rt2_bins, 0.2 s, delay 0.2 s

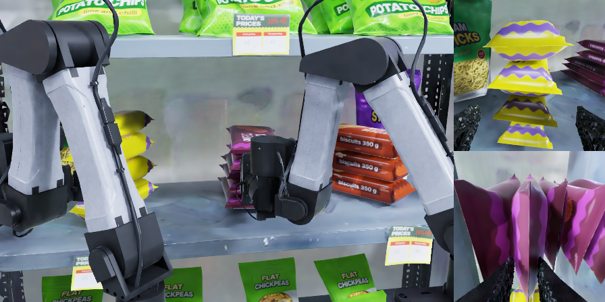R 388 1 119, 100 -8 1, 1 1 -100, 25. L 355 354 140, 90 -44 0, -44 -90 1, 93. Camera -570 212 396, 96 -16 -24, -16 -99 0

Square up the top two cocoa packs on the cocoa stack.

0 139 127 128 128 128 128 189 128 128 128 128 128 128 0
